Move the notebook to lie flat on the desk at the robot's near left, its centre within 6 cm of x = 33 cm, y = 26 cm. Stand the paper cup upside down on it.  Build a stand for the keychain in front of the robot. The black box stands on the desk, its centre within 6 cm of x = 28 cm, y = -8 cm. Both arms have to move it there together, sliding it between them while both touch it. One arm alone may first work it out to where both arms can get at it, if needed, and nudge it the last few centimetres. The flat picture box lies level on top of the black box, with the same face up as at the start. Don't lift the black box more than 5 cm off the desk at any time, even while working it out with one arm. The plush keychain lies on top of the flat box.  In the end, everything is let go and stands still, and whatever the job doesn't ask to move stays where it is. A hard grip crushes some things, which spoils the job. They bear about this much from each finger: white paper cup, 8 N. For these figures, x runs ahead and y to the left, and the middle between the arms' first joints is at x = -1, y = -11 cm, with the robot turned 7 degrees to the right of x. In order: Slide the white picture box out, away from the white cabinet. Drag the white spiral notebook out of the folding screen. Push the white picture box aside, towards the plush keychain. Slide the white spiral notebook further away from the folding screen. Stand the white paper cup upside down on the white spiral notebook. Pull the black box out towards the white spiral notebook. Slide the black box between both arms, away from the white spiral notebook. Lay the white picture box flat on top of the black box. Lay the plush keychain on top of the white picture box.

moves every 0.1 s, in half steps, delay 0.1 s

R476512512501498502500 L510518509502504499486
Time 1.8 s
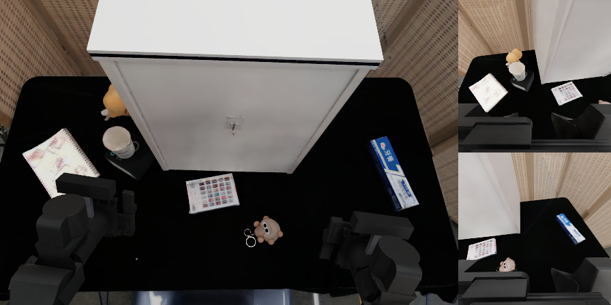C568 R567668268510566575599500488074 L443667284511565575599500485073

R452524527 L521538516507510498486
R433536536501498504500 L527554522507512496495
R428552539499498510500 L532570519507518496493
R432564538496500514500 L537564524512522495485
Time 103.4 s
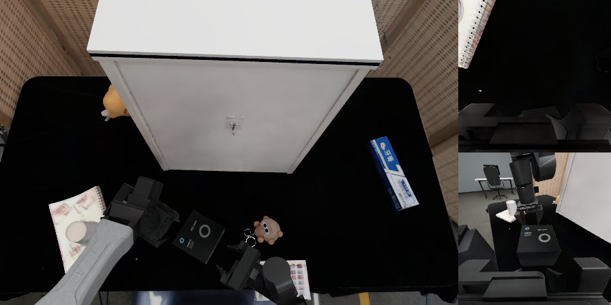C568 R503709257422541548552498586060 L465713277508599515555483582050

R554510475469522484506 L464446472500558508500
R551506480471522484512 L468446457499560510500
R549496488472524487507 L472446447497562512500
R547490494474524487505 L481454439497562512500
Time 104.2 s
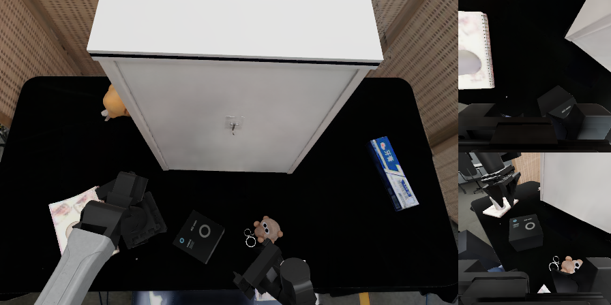C568 R516706255438558553567506574074 L459697268509598516591485540050

R544492497474526487500 L501496473505616520500
R544492499474524489500 L497500487509638523500
R544490499476524490500 L494506490510652525500
R543494501476526490500 L489512493509658529500
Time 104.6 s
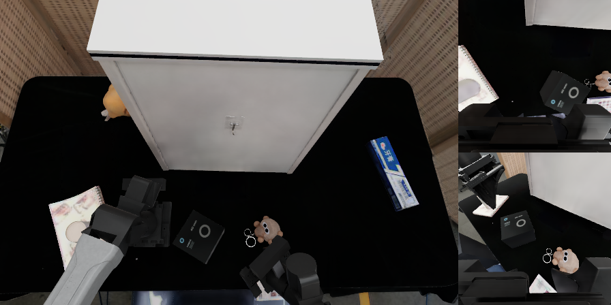C568 R522703256446564554575508566074 L461695266511598516598492481050

R541496500474526487500 L487516495508662531500
R541498502474526487500 L486514498508660531500
R542500505474526487500 L486514496508660531500
R543502503474526487500 L488510484515626521508
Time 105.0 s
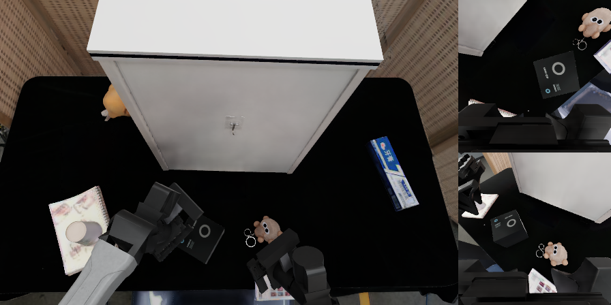C568 R527701257453570554581508558074 L461695266512598514564503423050

R543502503472526489500 L494502476520596509508
R542502505474526489500 L504494468525572498505
R542500507474526489500 L519490468529560493500
R539500508474526487500 L536496458527554491500
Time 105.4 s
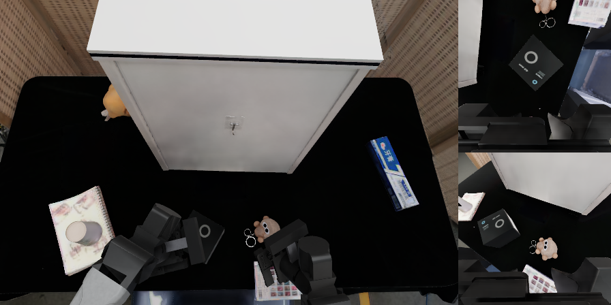C568 R534700259464577553588509547074 L459693260517596520518517403059

R539500508474524487500 L547504448525550490500
R541500511476524488500 L556512444524548488500
R543502509476526488500 L558518445524546488500
R543502511476526488500 L561522450524542488500
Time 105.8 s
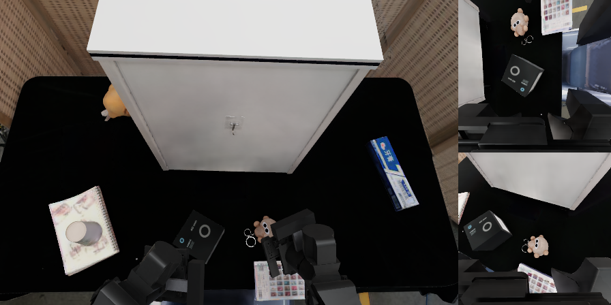C568 R539698262473583549592508538074 L467692251530591527494531405059

R543502511476526488500 L564526453524542486500
R542502513476526488500 L568532460526540486500
R544502513476526488500 L567536464526538486500
R545502516476526490500 L570538471528538487500
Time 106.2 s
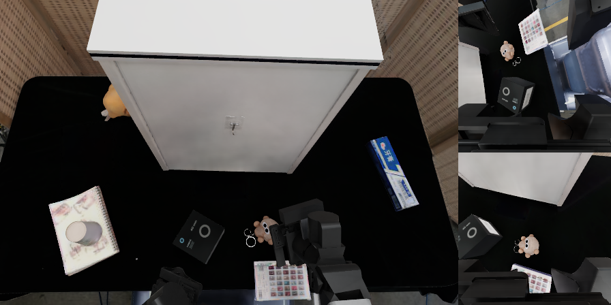C568 R545698266482587545596506527074 L477695241544585528474542413059

R547502516476526490500 L572538475531536485500
R549502517476526488500 L575540480531536483500
R551504517476524488500 L577542483532538481500
R555504520476524488500 L578542487532538481500
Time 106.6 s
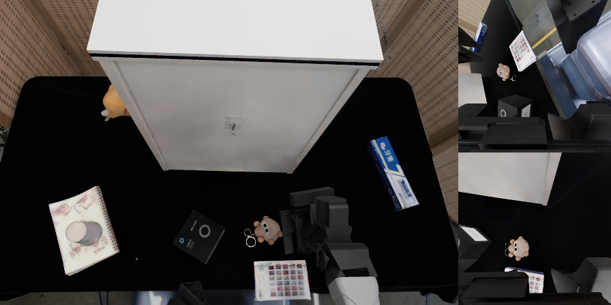C568 R552697270490591540599503516074 L487702235556579527460554426059

R559504521476524490500 L579542490532538479500
R543506511480518491500 L580542494534540480500
R523508498485512494500 L575542497534540480500
R507508487486506496500 L573540498533542477500
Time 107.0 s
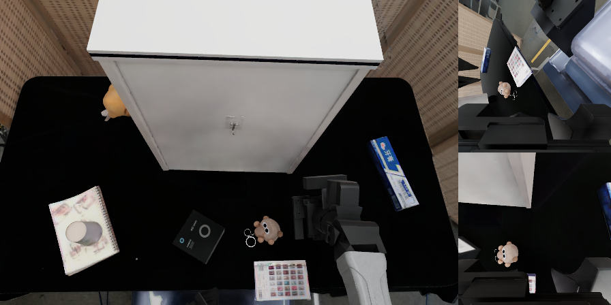C568 R559696275497594535600500508074 L496711233566571525451566443059

R501508488488506497500 L575536497533546476500
R502506494492504498500 L574532494533548476500
R501506498492504498500 L569526495532548473500
R500506500494504498500 L554506498525536475500
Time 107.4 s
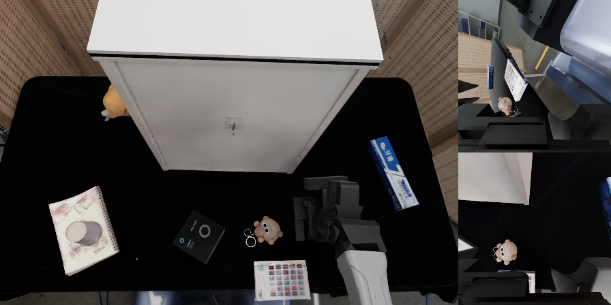C568 R559697273497595532600500507074 L505720233574565518444574464059

R500504500 L548498500523534475500
L544494497523532475500
L534510496522532481500
L519514490516524488500
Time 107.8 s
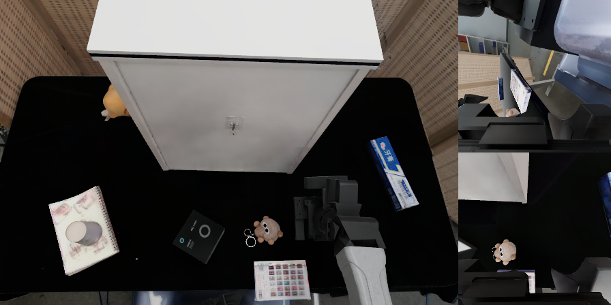C568 R559697273498595530600500505074 L511722234582556513447582479059

L517506492513522489500
L517500492514520487500
L514510495513520491500
L508518492512520493500
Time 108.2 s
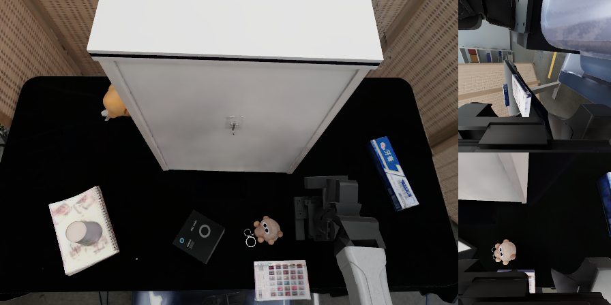C568 R559697273499595531600500505074 L514723234585552508449585489059

L508516492510520492500
L508510492510518492500
L504504491508514494500
L503500490505508495500
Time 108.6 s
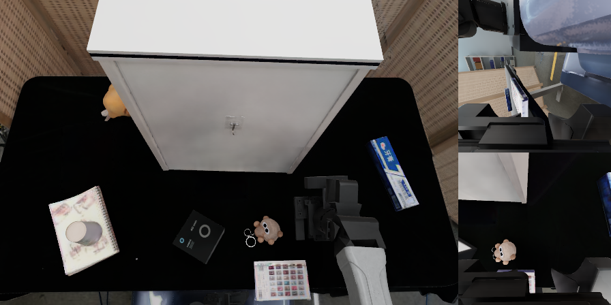C568 R559697273499595531600500505074 L515725234587550504450587496059

L500502492502506499500
L496508493
L494512492
L493512494
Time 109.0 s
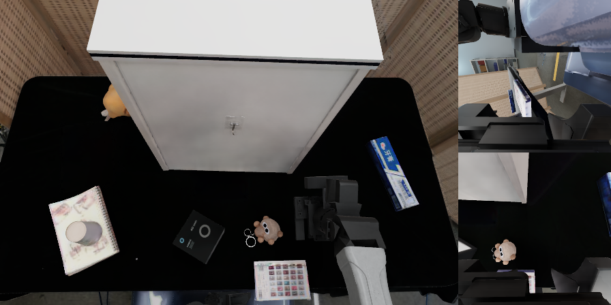C568 R559697273499595531600500505074 L516724234588548503452588499059

L493510494
L495508497
L495504497
L497504497
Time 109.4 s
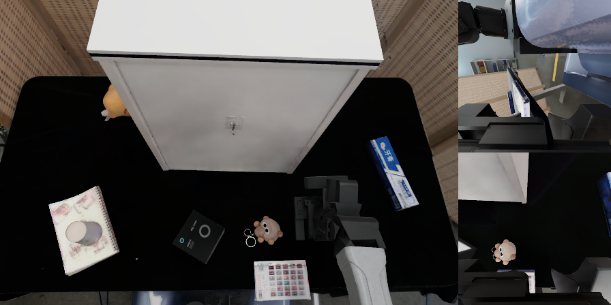C568 R559697273499595531600500505074 L516725233587549502451587499059

hold
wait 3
L524496502
L549492502
L566490507500496500500
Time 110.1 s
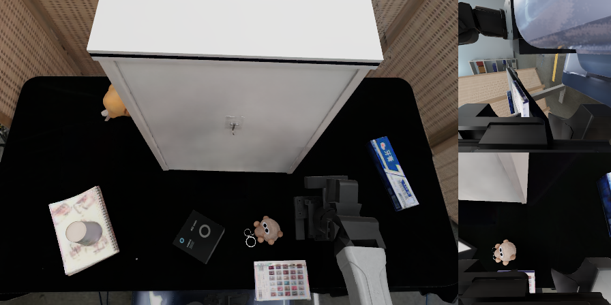C568 R559697273499595531600500505074 L518725233588548502452588500059

L569494505
L550506507495494505500
L533516507494492509500
L521520506494494509500
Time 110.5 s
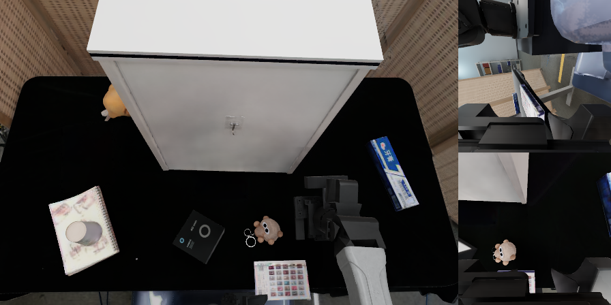C568 R559697273499595531600500505074 L528721233589545502455589501059

L515518504496494509500
L510516503496496507481
L504514501496496507481
L501504502496496501477
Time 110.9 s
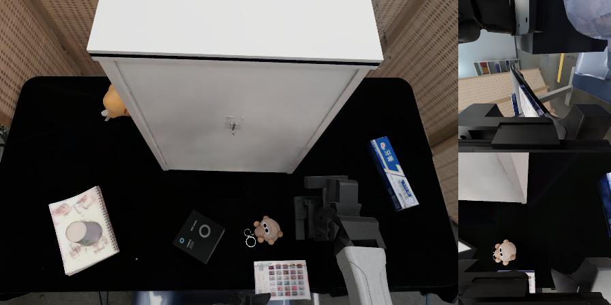C568 R559697273499595531600500505074 L530723234588547502453588500031

L499492502497496497494
L501476502499496489473
L499464502498496485483
L503452503499496481476
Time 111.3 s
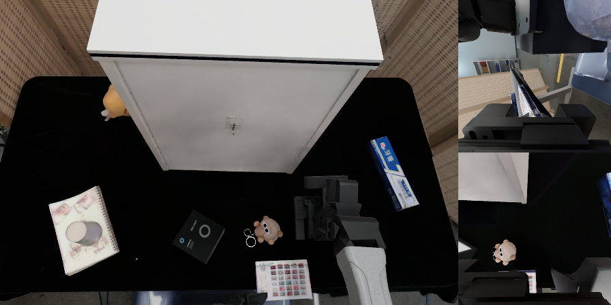C568 R559697273499595531600500505074 L530722234590544503456590499022

L505446503499498479479
L510446503499498481480
L510448501498500483481
L511442499499500487482
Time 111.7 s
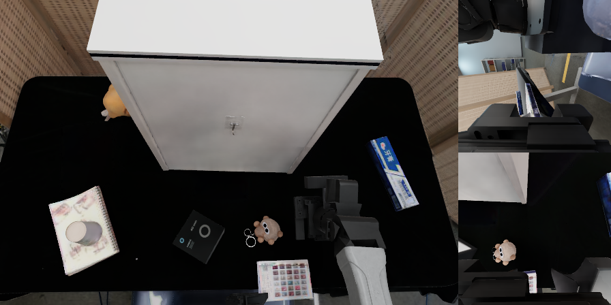C568 R559697273499595531600500505074 L530717234592538503462592499017

L508436500499500489482
L507448498500500494490
L504472499499500498485
L502488499498500499485
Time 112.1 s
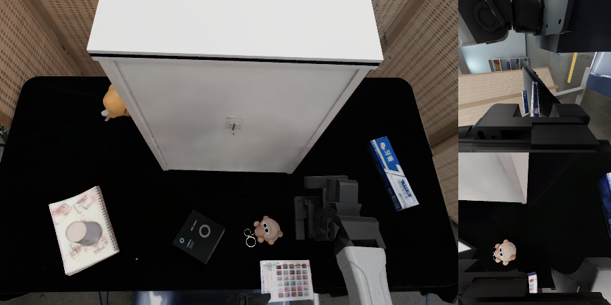C568 R559697273499595531600500505074 L531710234594534504466594499015

L504488501498500499485
L506482502
L508478502
L508480502
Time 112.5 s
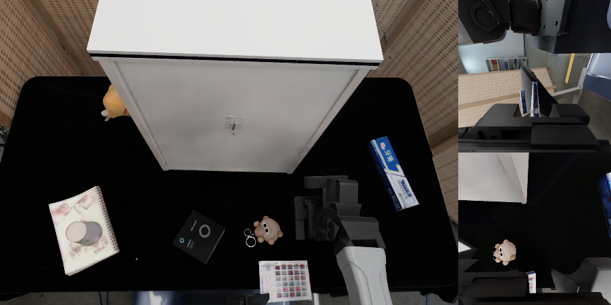C568 R559697273499595531600500505074 L530712234593537504463593498015

L508480502
L510482503502500494490
L508484502
L506488502
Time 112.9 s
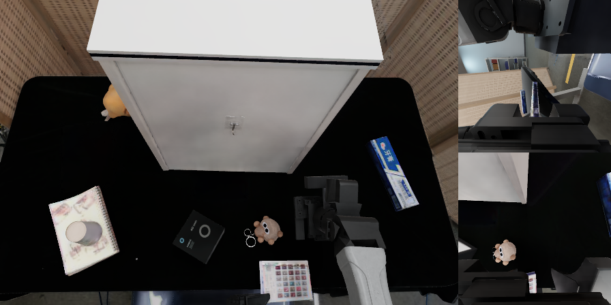C568 R559697273499595531600500505074 L531710234593536504464593498015

L504492501
L502494501
L502494501
L502496501
L502496501
L502496501
L502496501
L502496501
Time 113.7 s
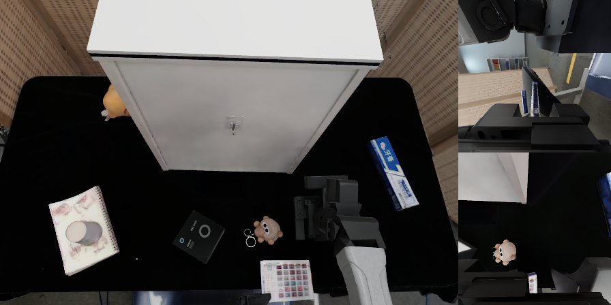C568 R559697273499595531600500505074 L531710234594535504465594498015

hold
hold
hold
hold
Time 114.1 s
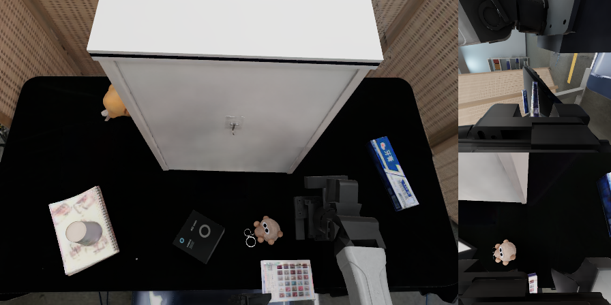C568 R559697273499595531600500505074 L531709234594534504466594498015

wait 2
L477472494
L456442487500498500490
L438424486500484500490
L427438487497472503490
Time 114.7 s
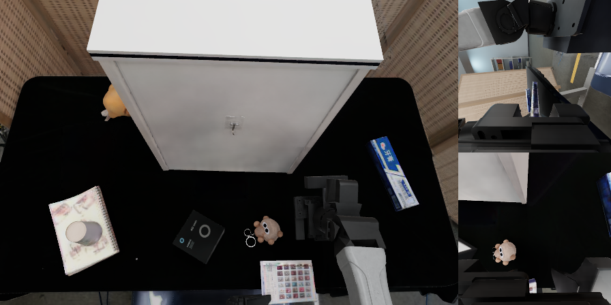C568 R559697273499595531600500505074 L529695233596526505474596501015

L424486497492460514490
L419526510490452524490
L417546526489446528490
L415546534489444526490
